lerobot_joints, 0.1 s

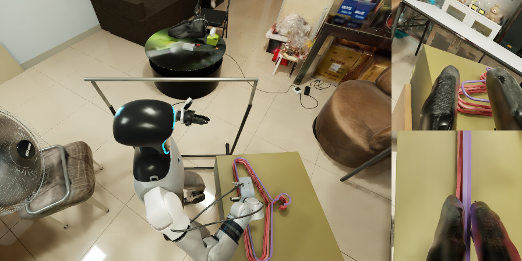R joints -39 -39 41 -3 2 42 64, 292 -71 806, 9 48 -87, 100 -6 7, 6. L joints 55 43 28 -25 -77 -1 -44, 192 244 926, 91 -41 5, -38 -80 47, 21. Camera 73 -269 1584, 8 58 -81, 99 -14 0
{"right_j1.pos": -39.5, "right_j2.pos": -39.1, "right_j3.pos": 41.2, "right_j4.pos": -2.7, "right_j5.pos": 2.1, "right_j6.pos": 42.4, "right_j7.pos": 63.9, "right_grip.pos": 8, "left_j1.pos": 55.1, "left_j2.pos": 42.9, "left_j3.pos": 28.2, "left_j4.pos": -25.0, "left_j5.pos": -77.1, "left_j6.pos": -0.7, "left_j7.pos": -43.9, "left_grip.pos": 27}

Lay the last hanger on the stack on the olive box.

{"right_j1.pos": -38.7, "right_j2.pos": -38.3, "right_j3.pos": 41.8, "right_j4.pos": -1.1, "right_j5.pos": 1.7, "right_j6.pos": 40.9, "right_j7.pos": 63.2, "right_grip.pos": 0, "left_j1.pos": 55.1, "left_j2.pos": 42.9, "left_j3.pos": 28.2, "left_j4.pos": -25.0, "left_j5.pos": -77.1, "left_j6.pos": -0.7, "left_j7.pos": -43.9, "left_grip.pos": 28}
